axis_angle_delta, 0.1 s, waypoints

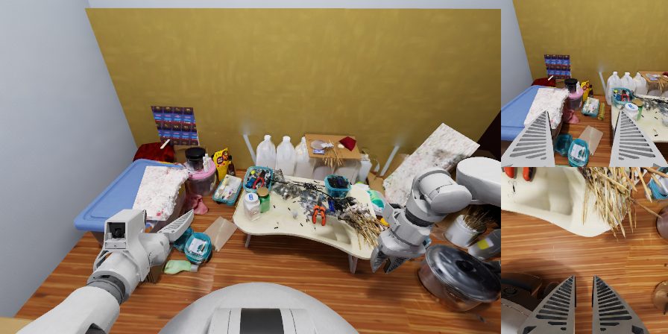R 373 -386 80, 0 0 -100, -12 -99 0, 29. L 406 250 285, 94 1 -35, 1 -100 0, 118. Base. Camera 40 23 713, 81 1 -59, 1 -100 0

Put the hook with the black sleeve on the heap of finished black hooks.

right position: 0.0 0.0 0.0; rotation: -0.19 0.94 0.28 0.9; gripper: 3.0
left position: 0.0 0.0 0.0; gripper: 11.8
base: 1.5 0.1 0.8
